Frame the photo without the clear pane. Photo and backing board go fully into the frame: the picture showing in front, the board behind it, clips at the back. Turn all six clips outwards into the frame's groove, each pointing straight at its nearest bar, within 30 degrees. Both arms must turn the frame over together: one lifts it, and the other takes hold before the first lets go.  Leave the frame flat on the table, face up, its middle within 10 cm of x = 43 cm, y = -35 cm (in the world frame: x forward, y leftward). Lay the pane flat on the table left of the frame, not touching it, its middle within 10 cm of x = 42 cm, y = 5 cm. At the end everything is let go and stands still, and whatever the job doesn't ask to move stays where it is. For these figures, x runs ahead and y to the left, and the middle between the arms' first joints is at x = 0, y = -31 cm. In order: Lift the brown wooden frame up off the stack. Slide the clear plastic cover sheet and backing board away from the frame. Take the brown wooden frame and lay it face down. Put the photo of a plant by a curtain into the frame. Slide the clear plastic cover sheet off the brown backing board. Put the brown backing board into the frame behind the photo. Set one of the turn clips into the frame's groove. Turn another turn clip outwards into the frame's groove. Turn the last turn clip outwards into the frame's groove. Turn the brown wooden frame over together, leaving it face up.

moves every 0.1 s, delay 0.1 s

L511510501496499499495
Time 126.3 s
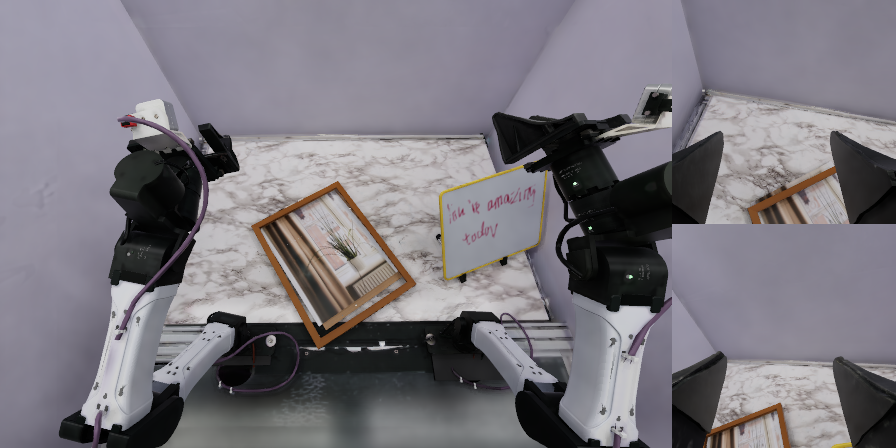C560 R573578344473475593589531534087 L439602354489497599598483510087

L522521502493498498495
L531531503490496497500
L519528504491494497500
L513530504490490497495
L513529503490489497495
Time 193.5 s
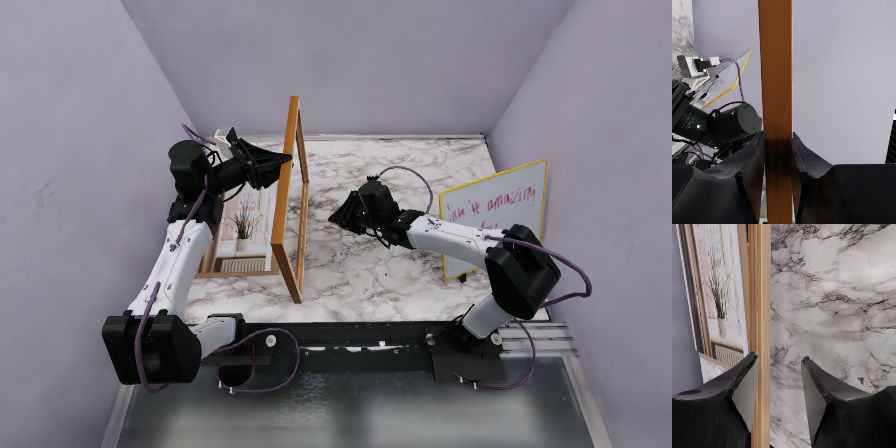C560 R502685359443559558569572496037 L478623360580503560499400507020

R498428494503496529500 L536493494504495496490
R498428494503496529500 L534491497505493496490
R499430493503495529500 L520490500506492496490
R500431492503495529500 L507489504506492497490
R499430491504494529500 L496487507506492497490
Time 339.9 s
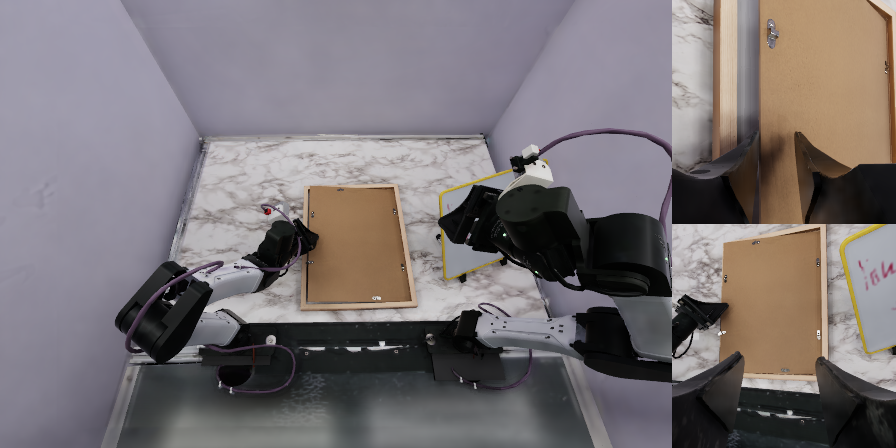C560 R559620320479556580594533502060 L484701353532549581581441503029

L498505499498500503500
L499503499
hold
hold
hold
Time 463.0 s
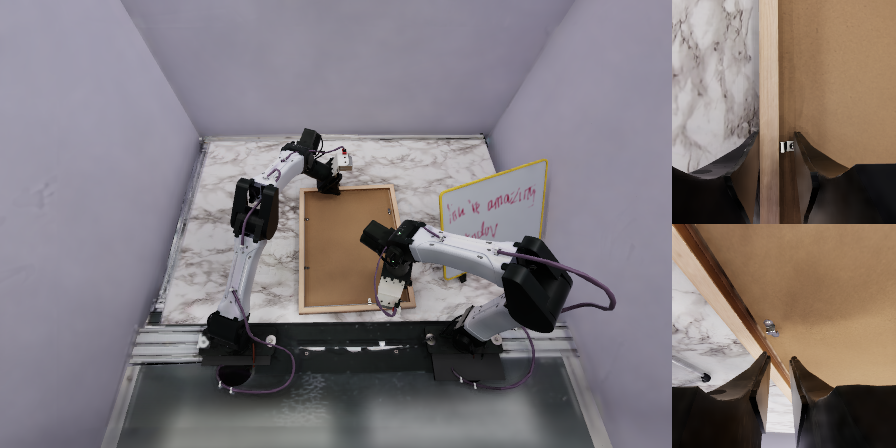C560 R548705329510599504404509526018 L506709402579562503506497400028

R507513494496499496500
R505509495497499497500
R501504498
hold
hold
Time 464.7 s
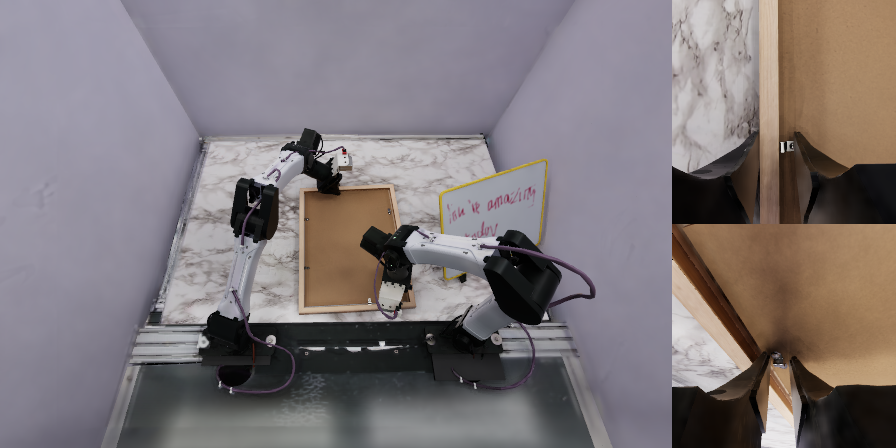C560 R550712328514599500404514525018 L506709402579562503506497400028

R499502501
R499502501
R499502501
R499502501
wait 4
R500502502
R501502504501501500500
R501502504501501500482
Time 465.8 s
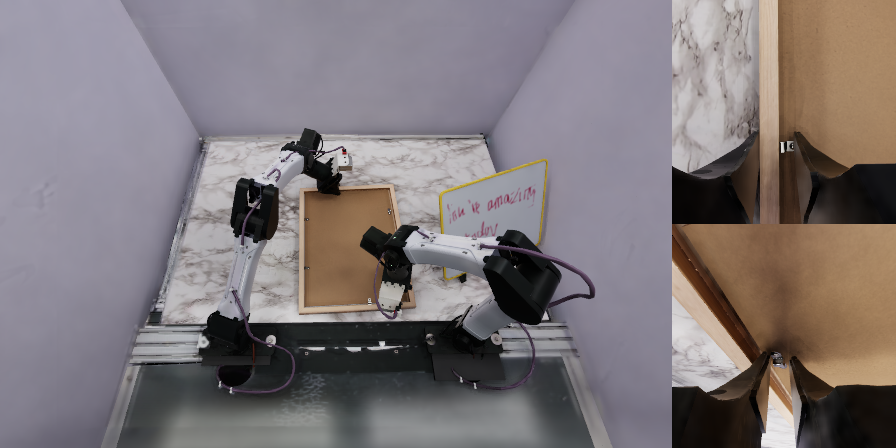C560 R550712328514599500404514525018 L506709402579562503506497400028

R501502503501501500482
R501502503501501501489
R501502502501501501490
R501502502500501501490
R501502502500501501490
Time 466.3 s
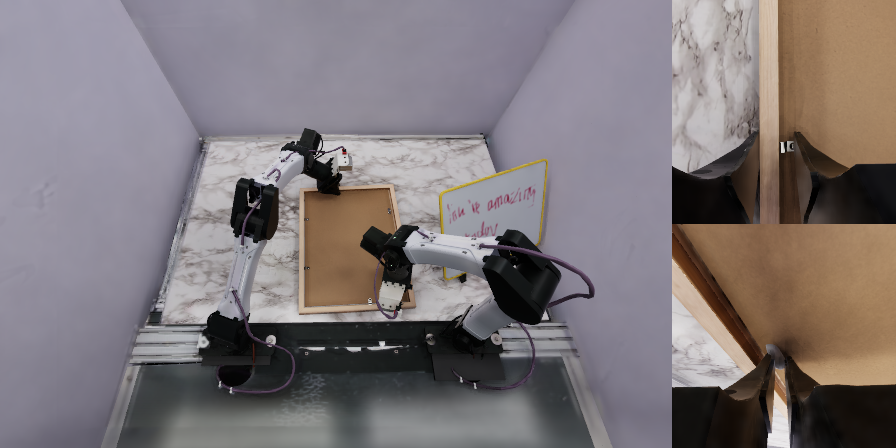C560 R550712329515599501404514524010 L506709402579562503507497400028

R501502502
R501502502
R501502502
R501502502
R501502502
R501502502
R501502502
R501502502
R501502502
R501502502
R501502502
R501502502
R501502502
R501502502500508501491
R501502502500514502491
R501501503500520502491
R500501503500526502491
R500501503500531503491
R500502503500533504490
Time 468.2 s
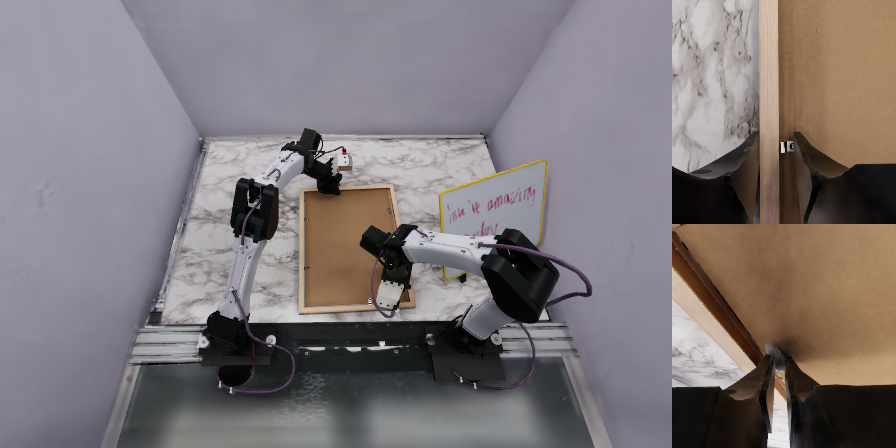C560 R550712328515599499407515533011 L506709402579562504507497400028

R500502503501534504490
R499502503501535504490
R500502503501533503492
R500501503501531502492
R500501503502529502492
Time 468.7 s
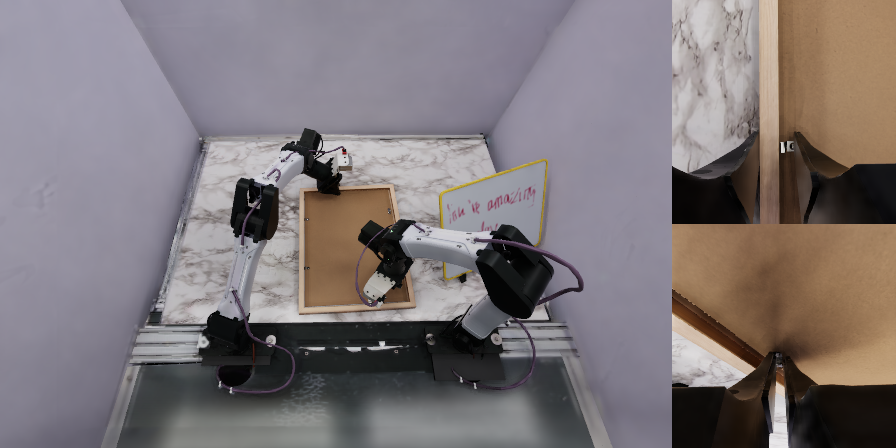C560 R550712329511599496421511560009 L506709402579562504507497400028

R500502503502529501492
R501502503503528501492
R501502503503528501492
R501502503503528501492
R501502503503528501492
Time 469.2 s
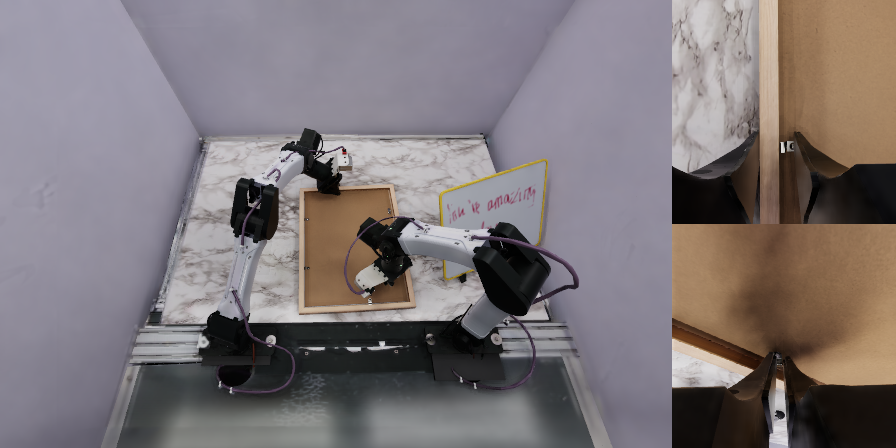C560 R550712329508600497443507582008 L506709402579562504507497400028

R501502503503528501492
R501502503503528501492
R501502503503529501492
R501502503503529501492
R501502503503528501492
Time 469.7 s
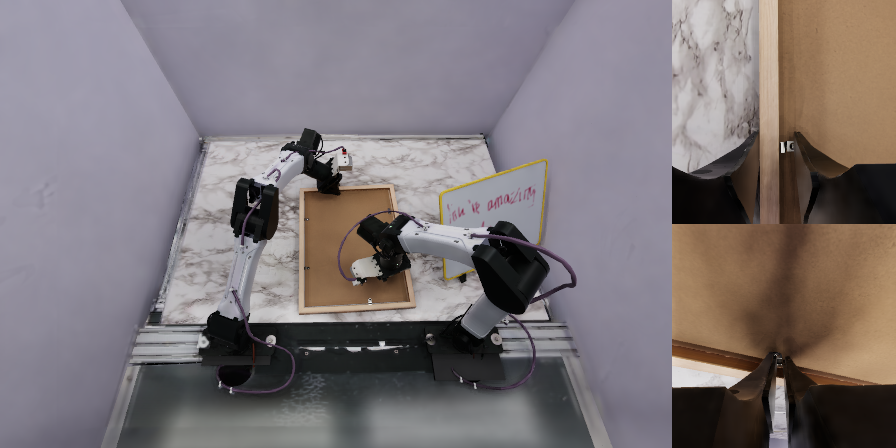C560 R550712329506600499465504594008 L506709402579562504507497400028

R501502503503528500492
R501502503502528500492
R501502502502528500492
R500502502501521500493
R500502501501515500493
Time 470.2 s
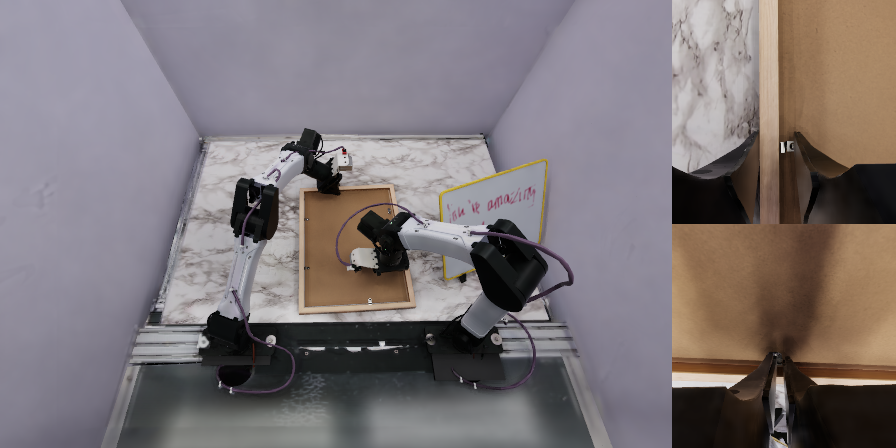C560 R550712330505600500495500600008 L506709402579562504507497400028

R500502501500509499493
R500502501500507499493
R500502501500505499493
R500502501500504500493
R500502501500504500493
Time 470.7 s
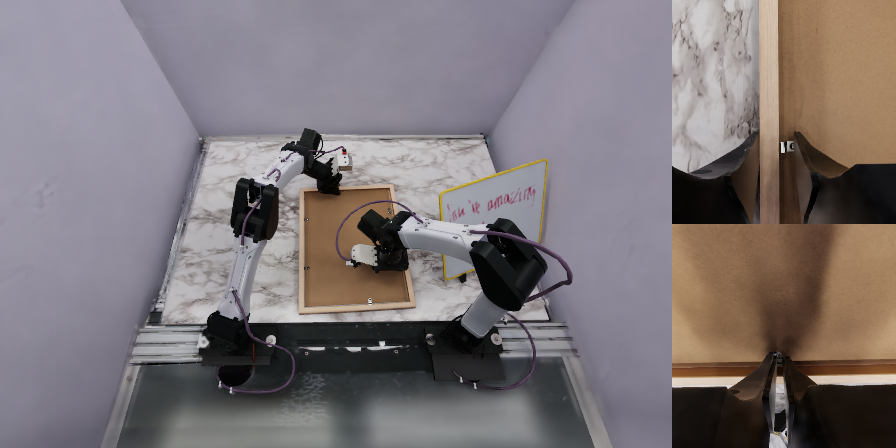C560 R550712330505600500500500600008 L506709402579562504507497400028

R500502501500504500493
R501502501500504499493
R501502501500504499493
R501502501500503499493
R501502501500503500493
R500502501500503500493
R500502501500503500514 L500500500500500501516
R501502501500503499513 L500500500500500500516
R501502501500503499512 L500500500500500500516
R501502497498503499500 L500499502
R501501496498503499500 L500498503
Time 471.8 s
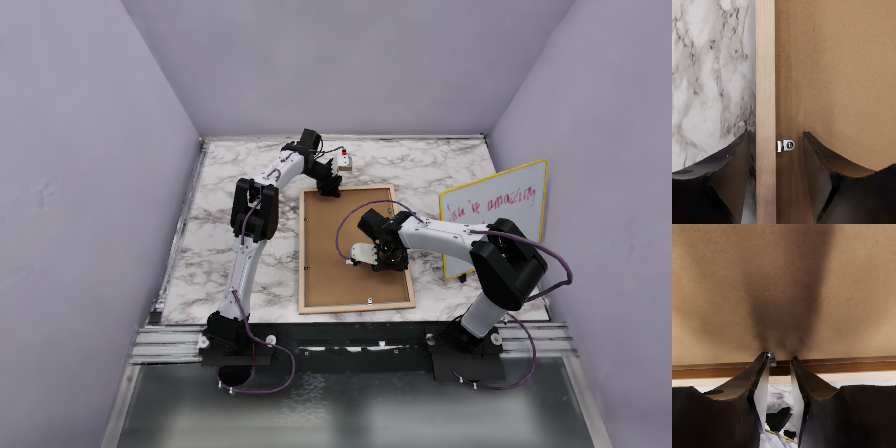C560 R550712331505600503500497600020 L506710402578562503506496400043

R501499496498503499500 L500497503
R501497496498503499500 L500493503
R501495496498503499500 L501490502
R501488496498503499500 L501481502
R501481496498503499500 L502472504
R497469507498498499500 L500456504504500499500
R493459518498494499500 L499444503505500498500
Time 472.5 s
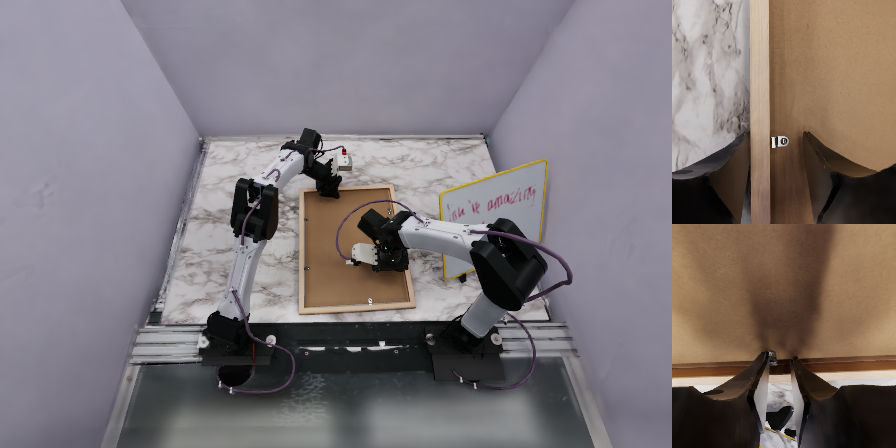C560 R551711330507600501500499600020 L505707400577564501507493400043

R491462531499487500500 L493439497504497497500
R495473534498481499500 L488433493504494496500
R502485523496482497500 L489436495506494496500
R502489524496479496500 L481442493504488495500
R499487530497476497500 L475455490501484494500
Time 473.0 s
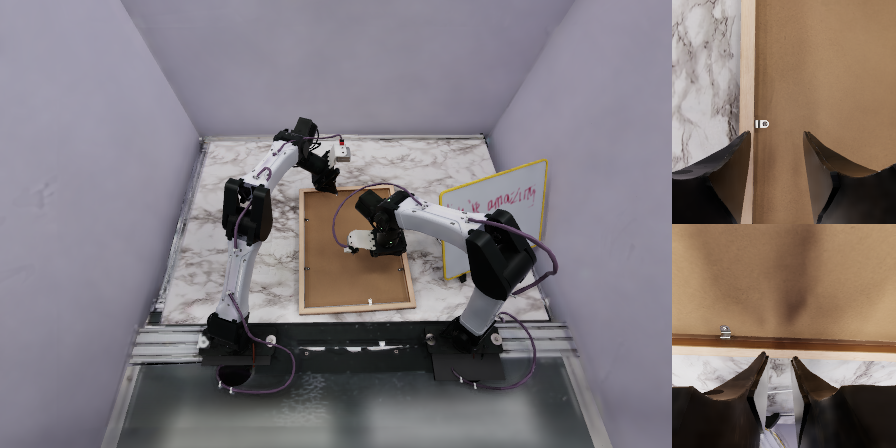C560 R548706341507600500487501599020 L502694396577564502510491401043

R497484527499480499500 L478471491499485495500
R498484531499479499500 L477467496502483494500
R499484531499477498500 L478462500504481494500
R498485526499480498500 L483467500504484494500
R498486529499479498500 L480461500505482494500
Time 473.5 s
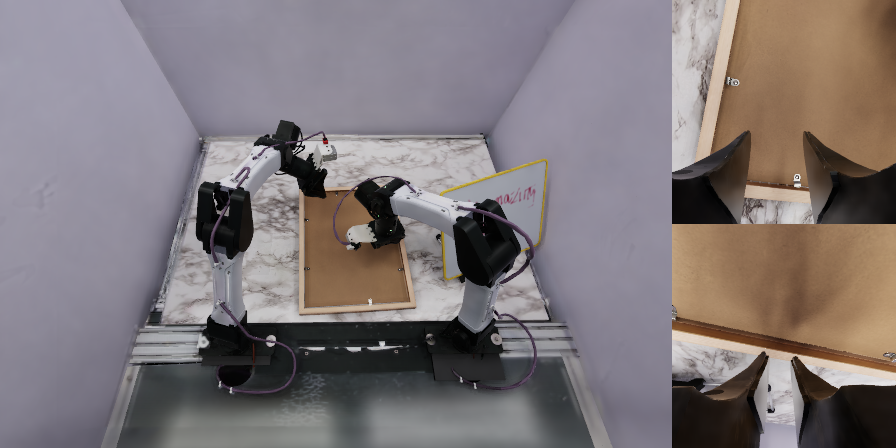C560 R547706354509600499463504593020 L491688385576564510530479407043

R499485530498477497500 L478460500505481494500
R499484526499481498500 L481469499504484495500
R499485530499479498500 L478465498503482495495
R501485530498477497500 L476464497503481494495
R499484525498480498500 L480471497503484495500
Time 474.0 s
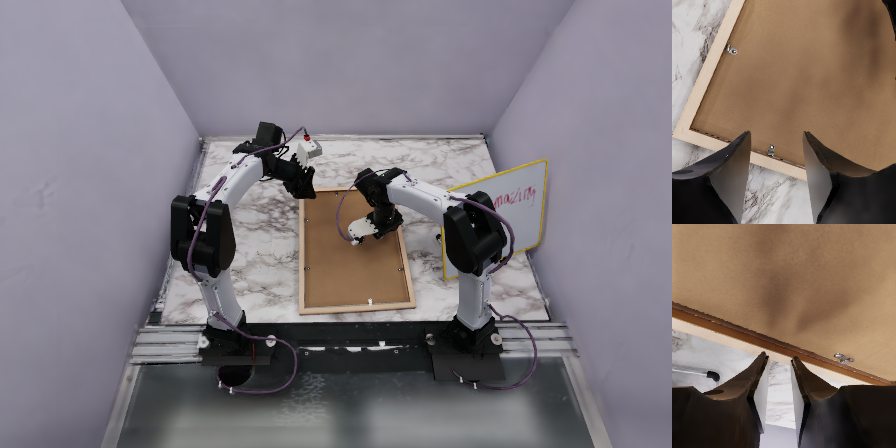C560 R547706364511599499443507582020 L483681379575563522547475415039

R499485529498479498500 L477468495503483495500
R500484528498477497500 L476466496503481495500
R499484524498481497500 L480473497503485496500
R500489523498481497500 L476470495502483495500
R502493520498481497500 L474469493502481495500
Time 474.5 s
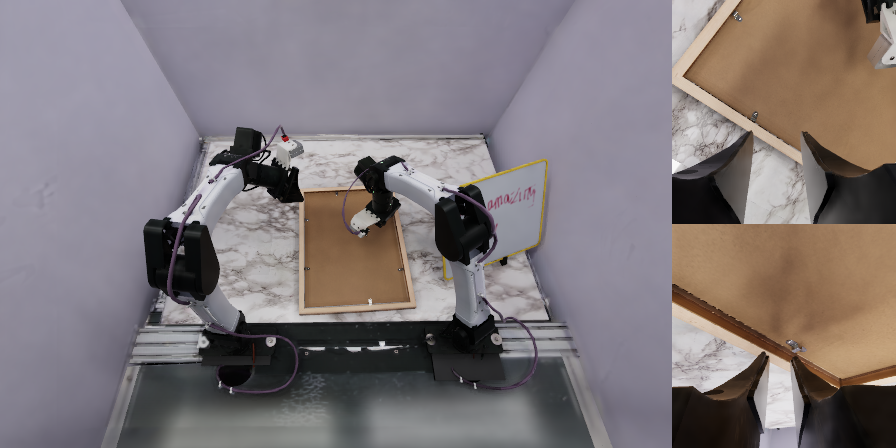C560 R546707376512599501427509568020 L475673373571562534561469427039

R501492515498485498500 L479476494501484496500
R501497510499490498500 L476473491501483496500
R500500505500494499500 L475472489500482496500
R499497502501496500500 L478479490499485497500
R498495502 L474477487498482497500
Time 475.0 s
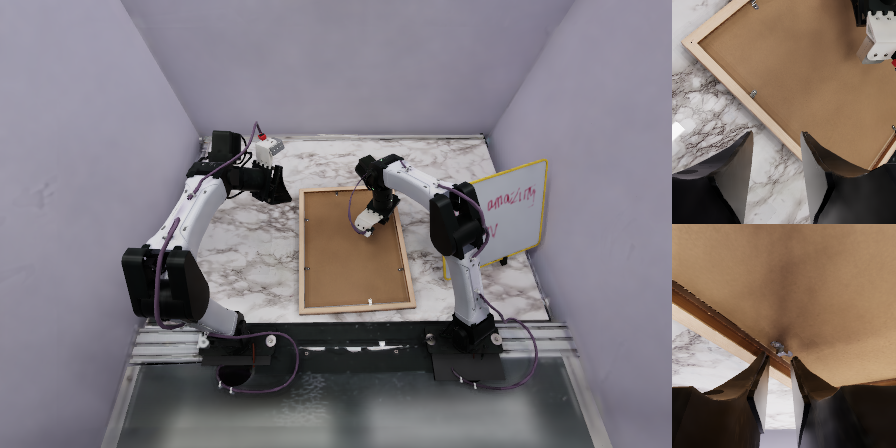C560 R546710380514599500419511558020 L465667366565562544574464443039

R500493500 L473476486498482496500
R500491499 L478481489498484497500
R501491498 L474479486498483496495
R501491498 L474478485497482496495
R501491498 L478482488498485497500
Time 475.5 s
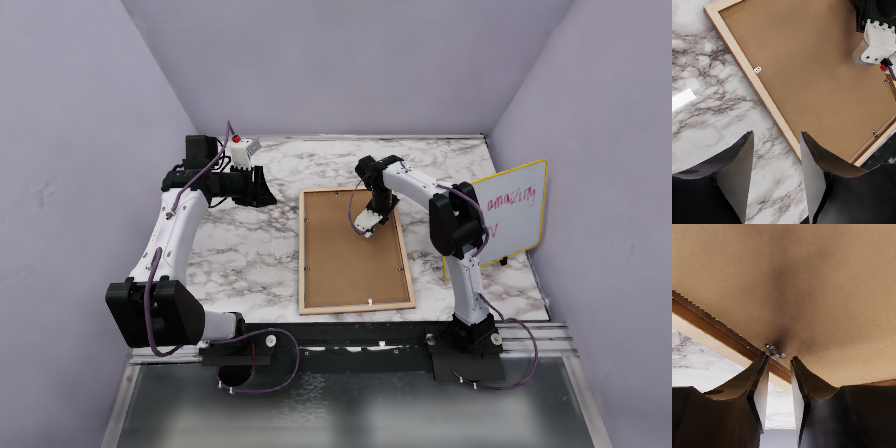C560 R546711380513599501419510557020 L458661360559563551581459458037

R501491498 L474480486497483497500
R501492498 L474479483497482497500
R500492499 L477481488498485497500
R499492500 L475477488499484498500
R498492501 L479476490500486498500
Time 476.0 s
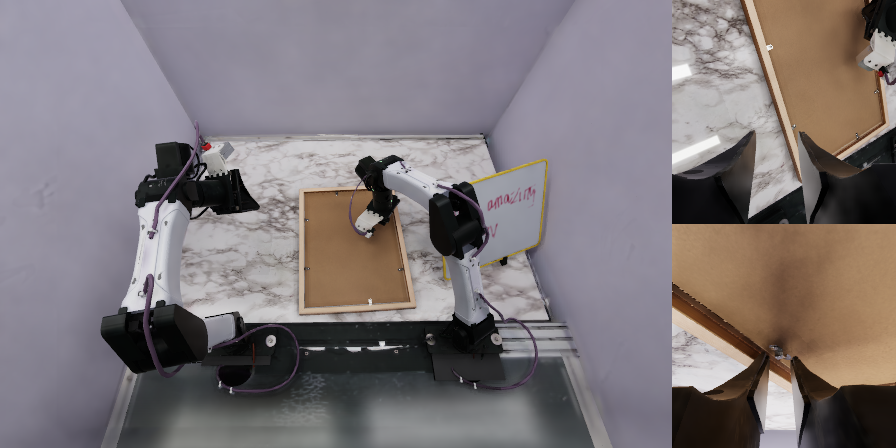C560 R547711379515599499419512557020 L448657351549566556586452481035

R498492502 L477475491500486499500
R497493503 L482476496503489500500
R497493503 L485477497504491500500
R498495503 L487479498504492500500
R498497503 L486479499504492500500
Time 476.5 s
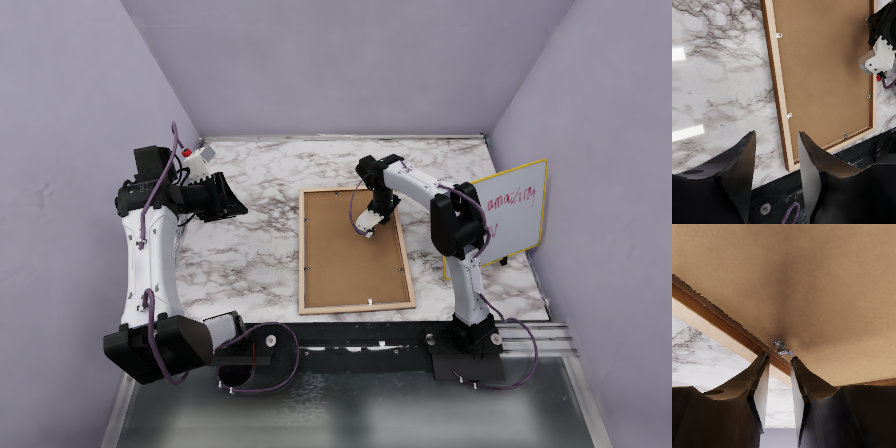C560 R547709379514599500419512557020 L442654346543569558586449496035

R499499502 L487478501505493501500
L489479502506494501500
L489480503506494502500
L489480503506494502500
L489480503506494502500
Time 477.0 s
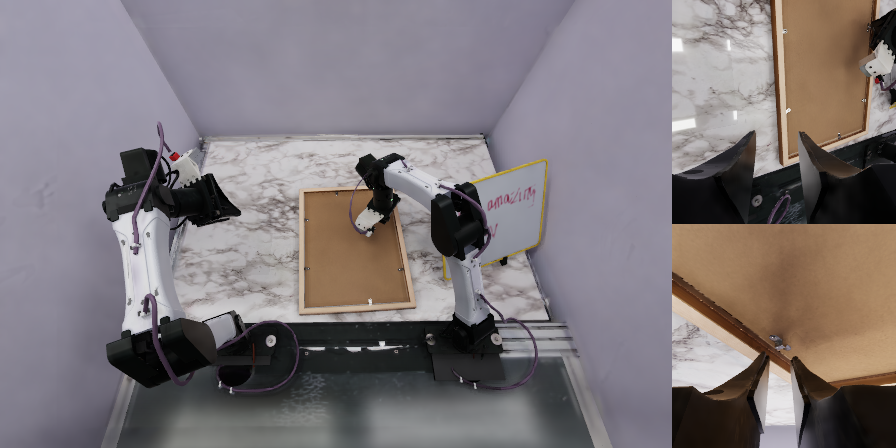C560 R546708380514599501419511557020 L439652344540570559585448503035

L490481504506495502500
L491482506507497502500
L493484508507498502500
L494484509507498503500
L495485509508499503500
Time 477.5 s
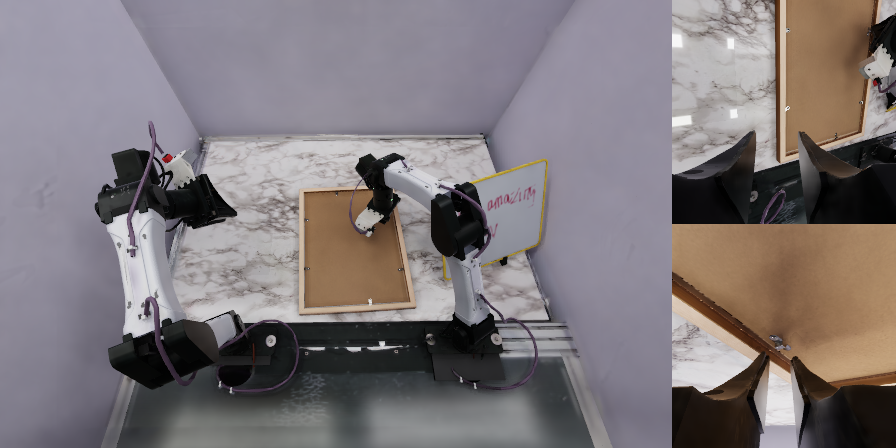C560 R546708380514599501419511557020 L437651342539571559585448507035

L495485510508499503500
L495487509507499503500
L496490508506499502500
L497493506505499501500
L498497504
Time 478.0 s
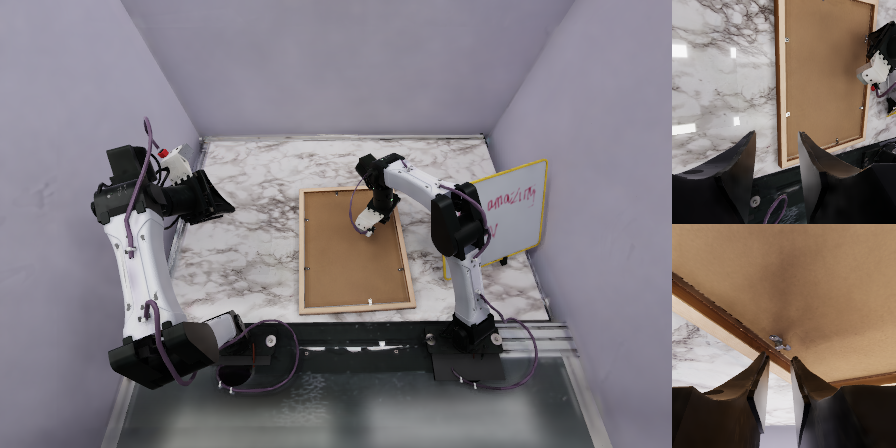C560 R546708380514599501419511557020 L437648344537568563586449505035

L499499502
hold
L501502500
L502502499
L502502499
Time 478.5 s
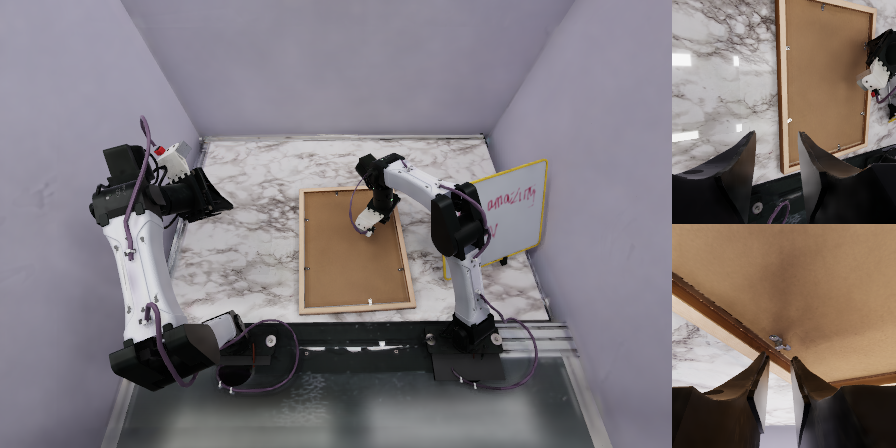C560 R546708380513599501419510557020 L436647345536567565586450504035

L502503499
L502502499
L501502499
L501502499
L501502499
R501502499 L501502499
R501502499 L501502499
R501505499 L501502499
R501508499 L501502499
R501510499 L501503499
R500511499 L501503499
R500512499
R501514498
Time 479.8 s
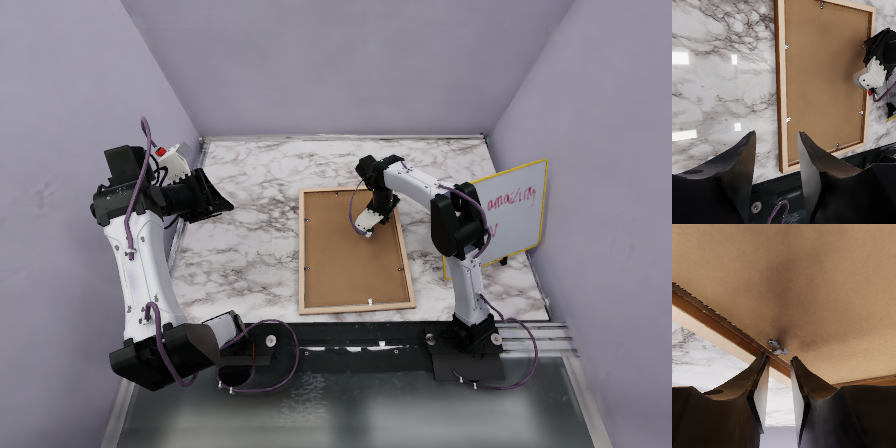C560 R546710380513599502419510557020 L436647345536567565586449505035

R501512499
R501510498
R500508499
R501508498
R501508498
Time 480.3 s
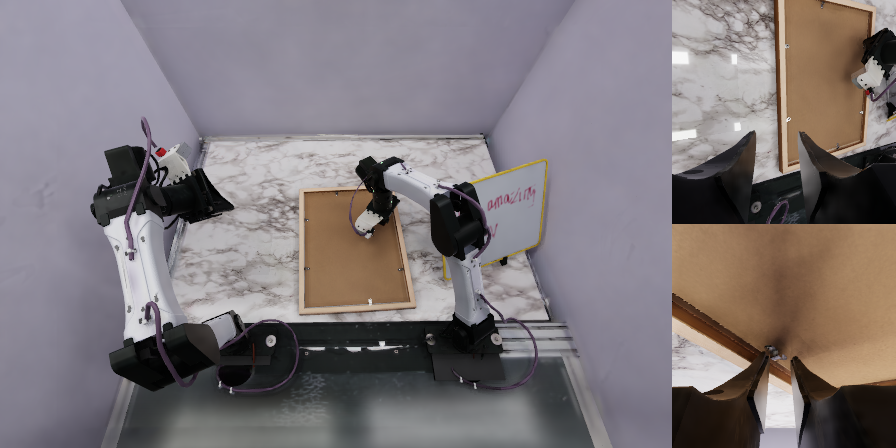C560 R546711380513599503419509557020 L436647345536567565586449505035

R501508498
R501507497
R501507497
R501507498
R501506498
R501505499
R501503499
R500503499
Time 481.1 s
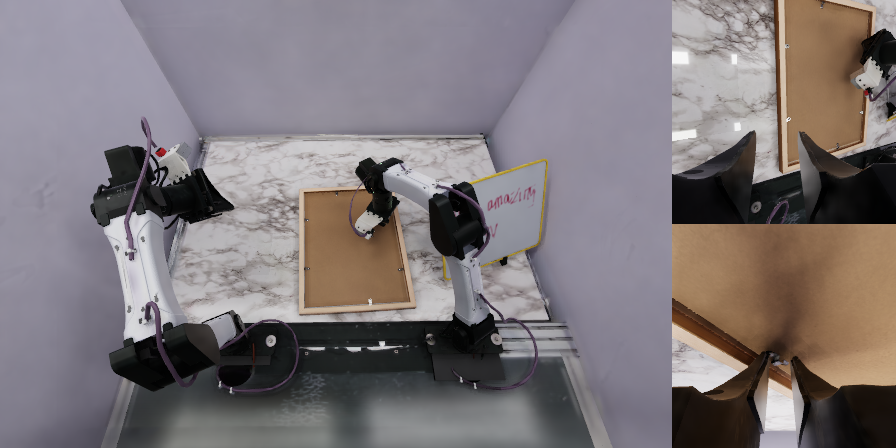C560 R546712380513599502419510557020 L436647345536567565586449505035

R500503499
R500503499
R501503500
R501502500
R500502499
R500502499
R500502499
R500502500
R500502499
R501502499498500500480
R501502499498499500480
R502502498497499500487
R503502497498499500491
R504502497498499500491
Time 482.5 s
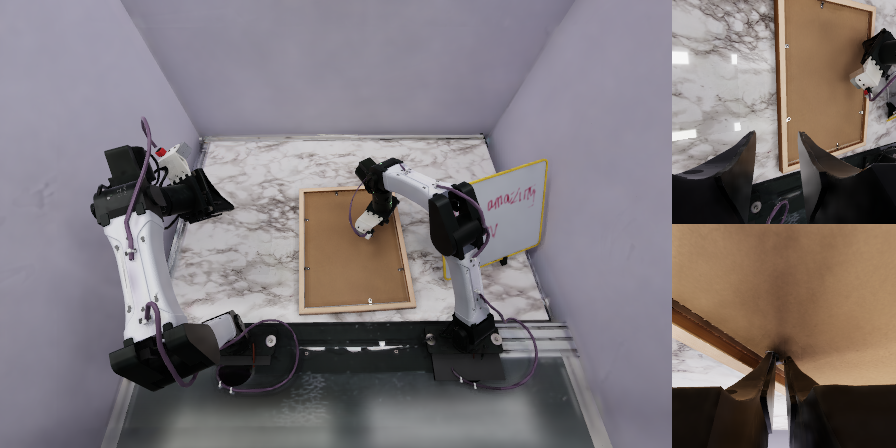C560 R546712380514599502419510557010 L436647345536567565586449505035

R504502496498499500491
R504502496
R504502496
R504502496
R504502496
R504502496
R504502496
R504502496
R504502496
R504502496
R504502496
R504502496
R504502496
R504502496
R504502496
R504502496
R503502497498505500491
R503502498498511500491
R502502499498517500491
R502502499498522500491
R501502499498523501491
R501502499498524501491
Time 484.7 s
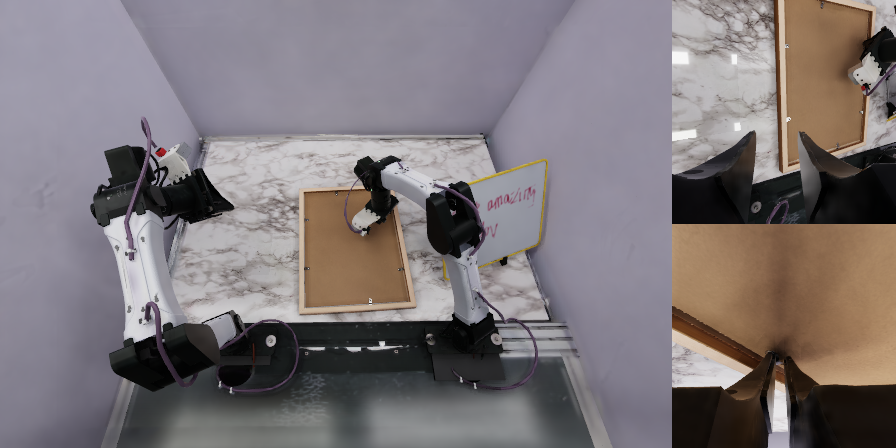C560 R546712380514599500428511568010 L436647345536567565586449504035

R501502499498524501491
R501502499498525502491
R501502499499525502491
R500502500499525503491
R500502500499526503491
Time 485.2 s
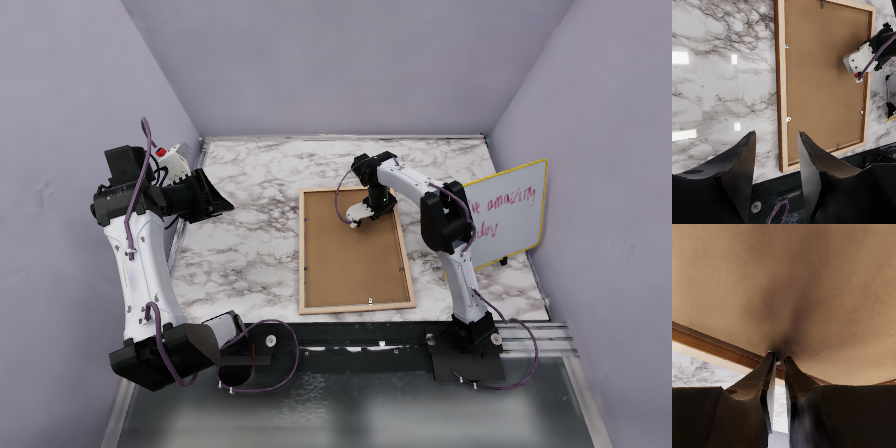C560 R546712381516599496447512584010 L436647345536567565586449504035

R500502500499526503491
R500502499499520504491
R500502499499514504491
R500502499499510504491
R499502499498508504491
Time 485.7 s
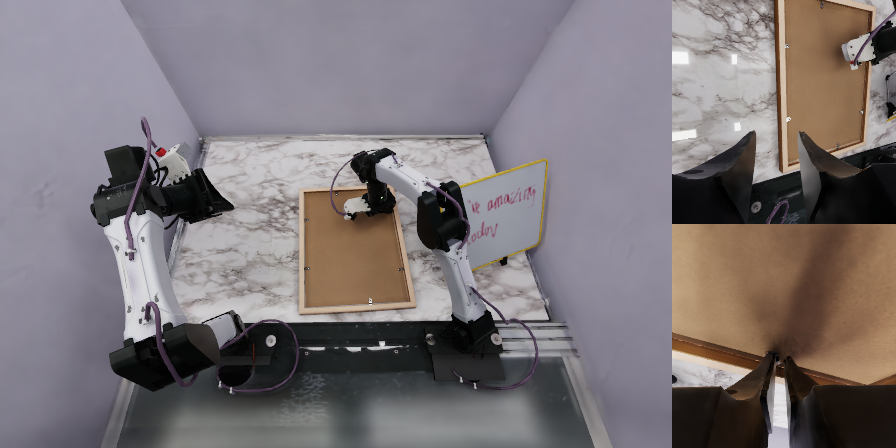C560 R547712381515599495461511592010 L436647345536567565586449504035

R499502499498507504491
R500502499498506504491
R499502498498504504491
R499502498498504503491
R499502498498503503491
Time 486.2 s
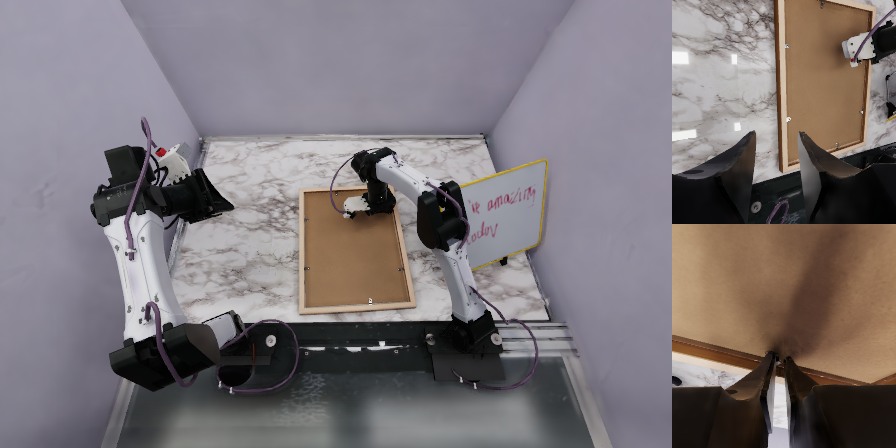C560 R547712381515599494464511593010 L436647345536567565586449504035

R499502499498503503491
R499502498498503503491
R499502498498503503491
R499502498499502502491
R499502498499502502491
R500502499499508502491
R500502499499514502491
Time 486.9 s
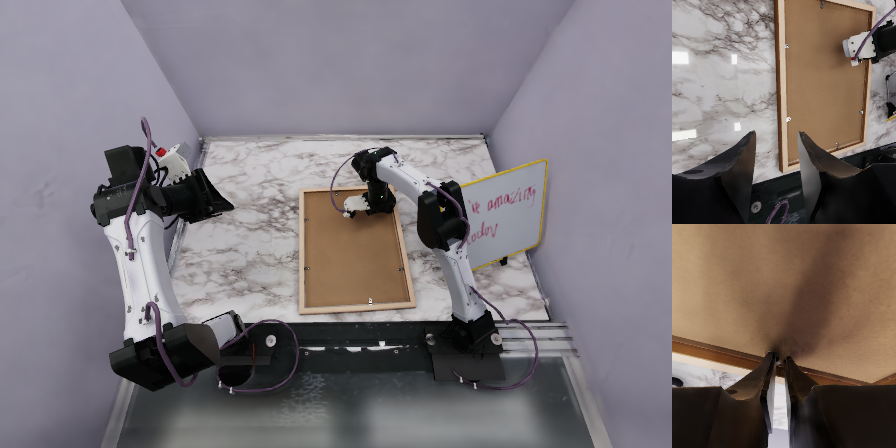C560 R547712381514599494466511593010 L436647345536567565586449504035

R500502500500520502491
R500502500500523502491
R500502500501524502491
R500502500501525502491
R500502501501525502491
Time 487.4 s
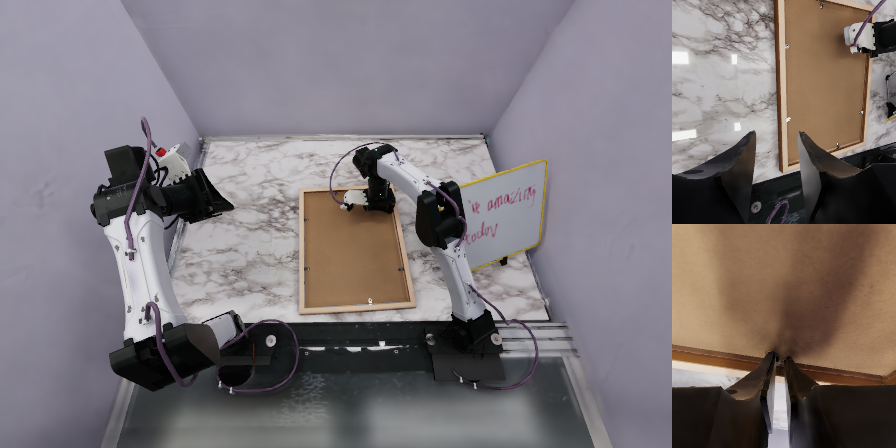C560 R547712381511599492485509598010 L436647345536567565586449504035

R500502501501525502491
R500502501501525502491
R500502501501525502491
R500502501501525501491
R499502501502524501491
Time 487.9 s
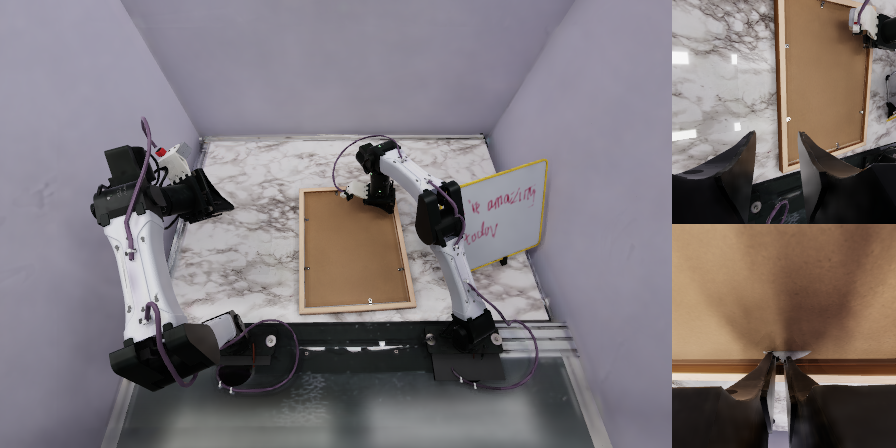C560 R547712382507599491516508598010 L436647345536567565586449504035

R499502501502524501491
R499502501502524502491
R499502501501519502491
R499502501501513501491
R499502501501509501491
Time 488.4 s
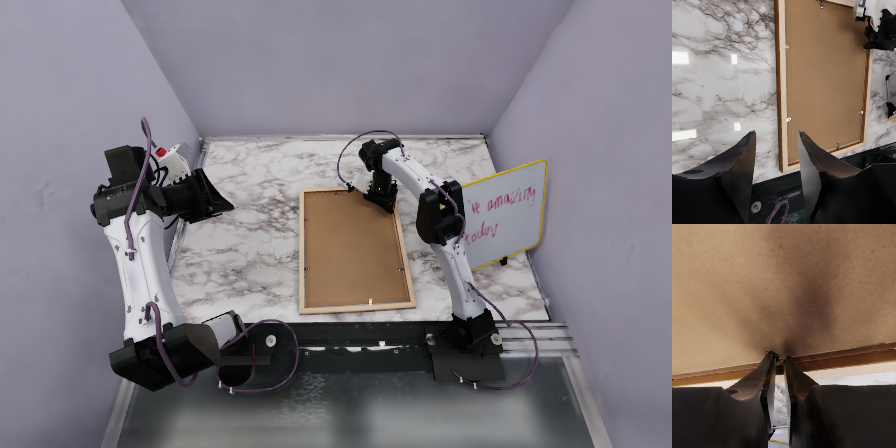C560 R547712382506599492534506594010 L436647345536567565586449504035

R499502501500507502491
R499502501500506502491
R499502501500506501491
R499502501500506502491
R499502501500505502491
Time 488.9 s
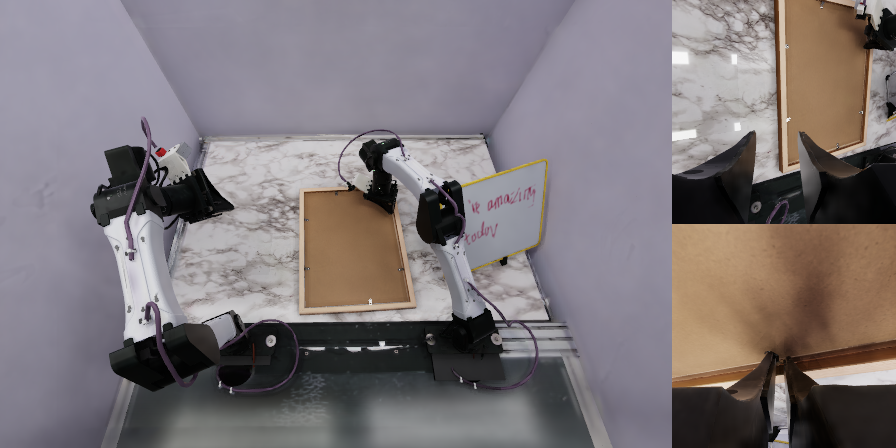C560 R547712382506600492537506593010 L436647345536567565586449504035

R499502501500505502491
R499502501500505502491
R499502501500505502491
R499502501500505502491
R499502501500505502491
R498502501500505502514
R498501500500505502506
R498501500500505502505
R500501502
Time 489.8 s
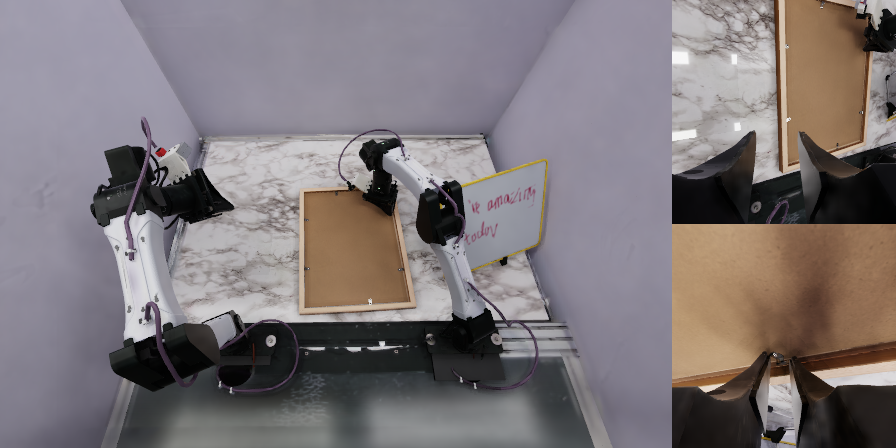C560 R547712381504599491539507592017 L436647345536567565586449504035

R499499502
R498498501
R498495501
R497492501
R497485500
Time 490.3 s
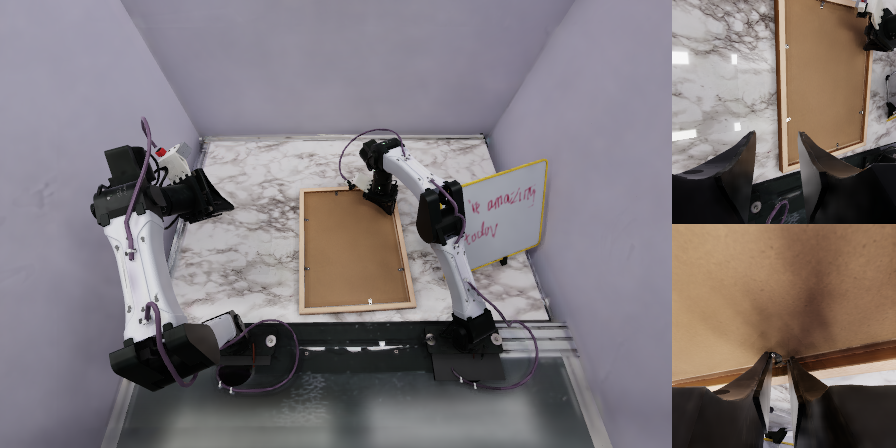C560 R547712381504599491541507591016 L436647345536567565586449504035

R497478499
R487465488503503501500
R477453478505506503500
R464453474509512505500
R453454472512516507500
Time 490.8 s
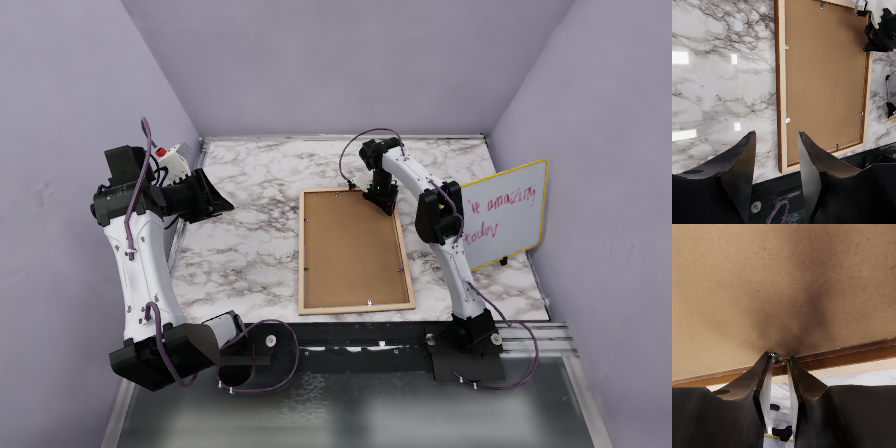C560 R546712379505599489545508589016 L436647345536567565586449504035

R454457481514514508500
R451463490518516509500
R453469496520519510500
R463472499518517509500
R459470500520518510505
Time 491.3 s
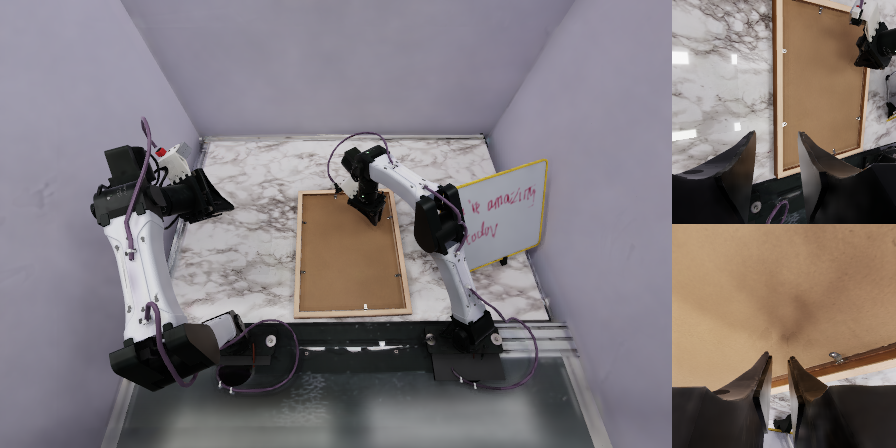C560 R531708367501600494561504579016 L436647345536567565586449504035

R452467500522519510505
R458466502521516509500
R455465501522517509500
R454465501523519510500
R463466504521517509500
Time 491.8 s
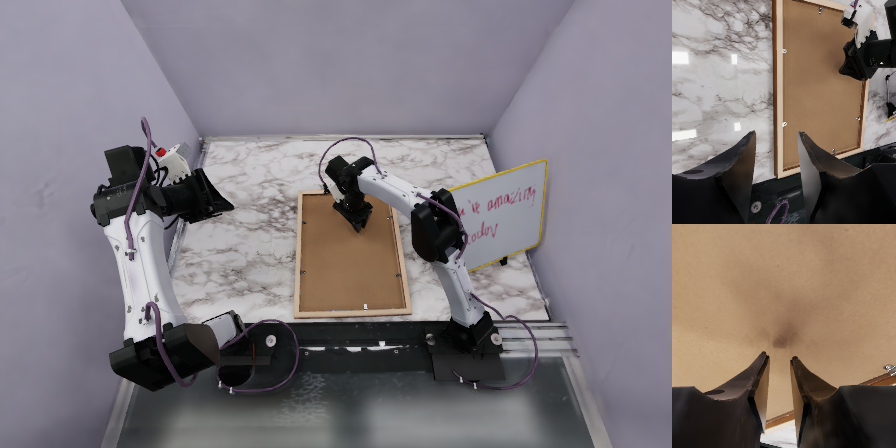C560 R519709363497600504573500569020 L436647345536567565586449505035

R458465502522519510500
R454464501523520511500
R462464504521518510500
R457462501522519511506
R454461501523520512506
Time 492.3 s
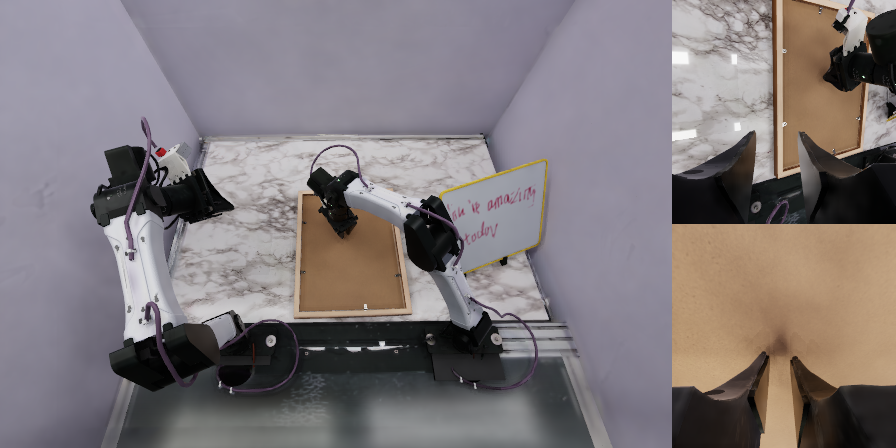C560 R505710358496598518585494552021 L436647345536567565586449505035

R462461505522518511500
R457461502522519511500
R454461502523521512500
R460462506521519511500
R456464506522519512500
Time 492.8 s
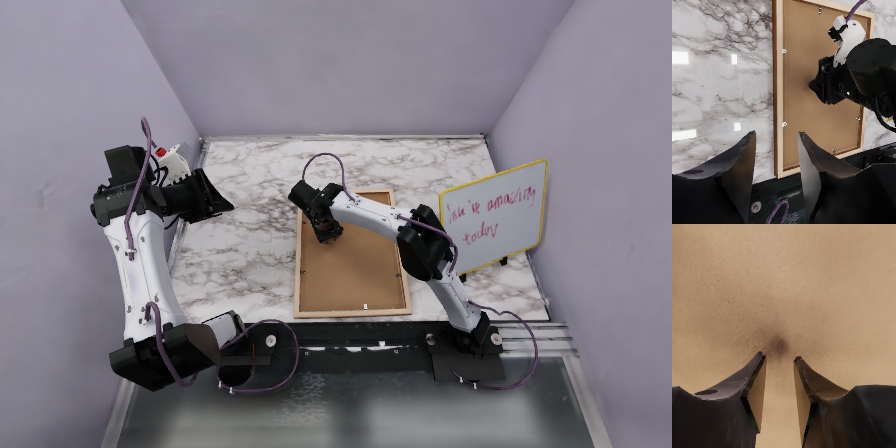C560 R495708354496595531593492536025 L436647345536567565586449505035

R459470505520518510500
R463474506519518509500
R470474505517514508500
R478476505515512507505
R483478506514510506505
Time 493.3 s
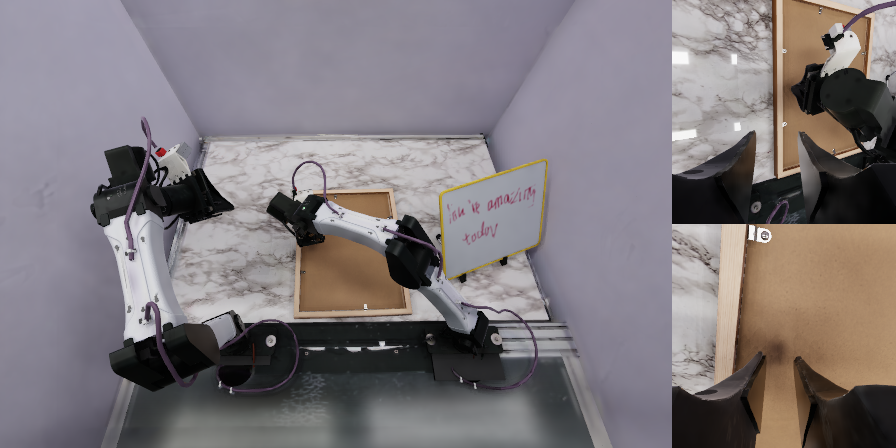C560 R482707351497591542598494520026 L436647345536567565586449505035

R483479508513509506500
R483480508513508506500
R482479507512506506500
R482477506512505506500
R481476507513505506500
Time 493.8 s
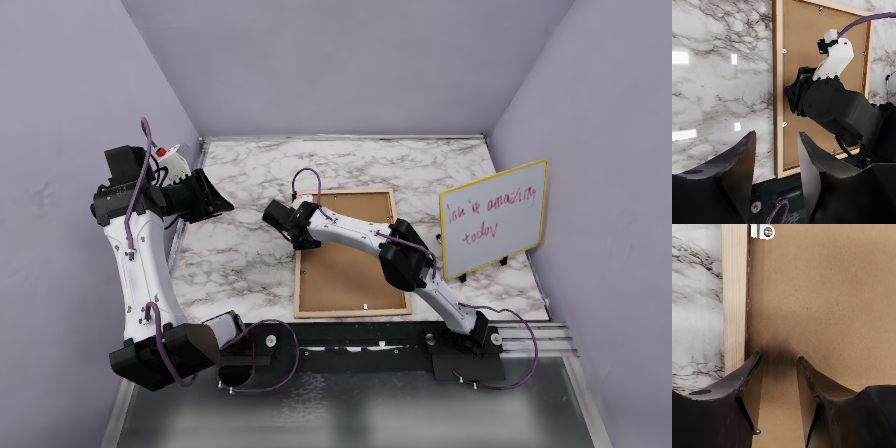C560 R480710351500589546599494511029 L436647345536567565586449505035

R482476506513505506500
R484475507512504506500
R484475507511503507500
R484475507510502507500
R484475507510502507500
